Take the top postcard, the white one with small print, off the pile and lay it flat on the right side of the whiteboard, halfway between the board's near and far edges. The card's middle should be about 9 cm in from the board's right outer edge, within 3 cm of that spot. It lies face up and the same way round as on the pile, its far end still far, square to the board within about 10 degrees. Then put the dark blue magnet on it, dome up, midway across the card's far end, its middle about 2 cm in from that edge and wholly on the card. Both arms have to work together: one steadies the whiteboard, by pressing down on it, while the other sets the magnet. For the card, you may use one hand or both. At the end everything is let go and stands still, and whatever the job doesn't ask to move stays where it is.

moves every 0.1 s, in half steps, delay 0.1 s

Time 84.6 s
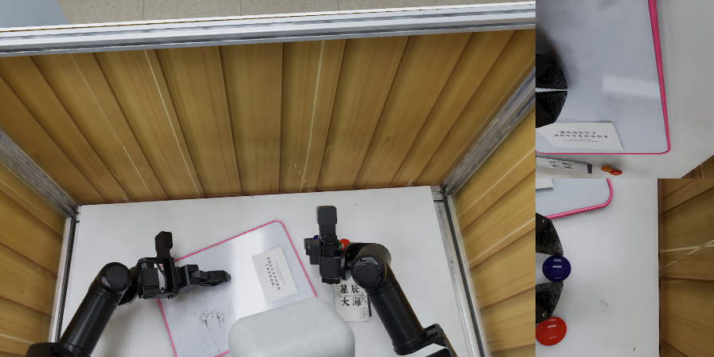C564 R531818352496587550600500507028e582764259 L469825328573566517564425516000e396744254

R455500488500484500490 L508500499
R440502484500480500490 L508502499
R422504478500474500490 L506504499
R451504486500484500490e502494518 L506502501
R453506486500486500490e502494518 L506504501
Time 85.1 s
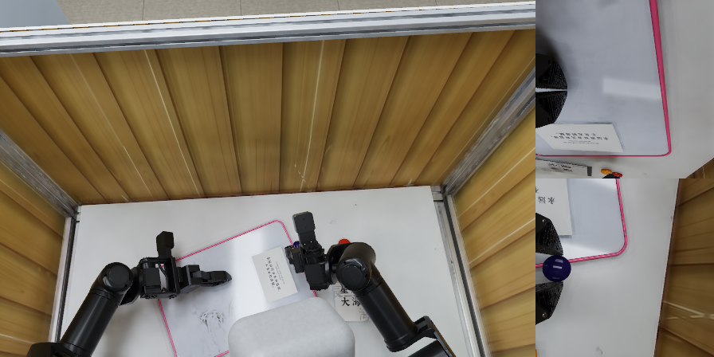C564 R517818348488587548597500524028e580763262 L470826328572567517565426515000e396745254

R450512483500482498490 L506506501
R436510480500480500490 L504506499
R453506486500486500490 L504506497
R465510489500490500490 L504508497
R471514490500492500490 L504508497
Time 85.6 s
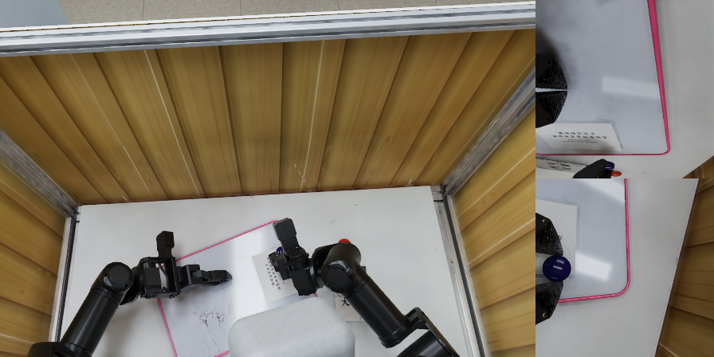C564 R506820344482587547593500536028e578762266 L470826328573566517564425515000e396745254

R471514490 L503508496
R475510493498496500490 L503510496
R479508493e502494514 L503510496
R482506496500496500490e508492515 L503510496
R490508497 L503510496
